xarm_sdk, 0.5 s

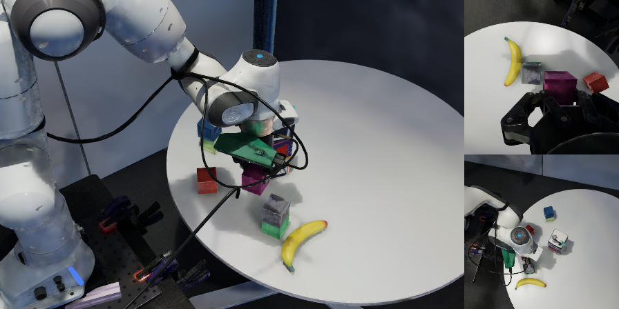R 477 -104 171, 0 -2 -100, -44 90 -2, 48. Camera -54 -715 1064, 42 56 -71, 80 -60 0
arm.set_servo_cartesian([477.2, -103.9, 170.9, -178.7, -0.5, -153.9])
arm.set_gripper_position(466)

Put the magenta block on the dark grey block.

arm.set_servo_cartesian([492.3, -150.6, 156.4, -180.1, 0.0, -154.9])
arm.set_gripper_position(83)
